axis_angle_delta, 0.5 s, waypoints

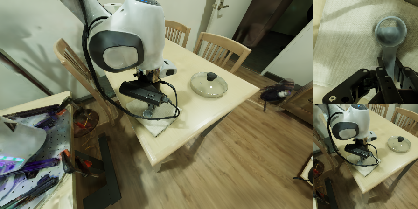R 517 -104 37, 1 1 -100, -60 80 0, 19. Camera 391 -364 405, 31 54 -78, 87 -50 0

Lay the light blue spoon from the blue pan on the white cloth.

position: -0.1 0.0 0.2; rotation: -0.59 0.32 -0.74 0.1; gripper: 0.6
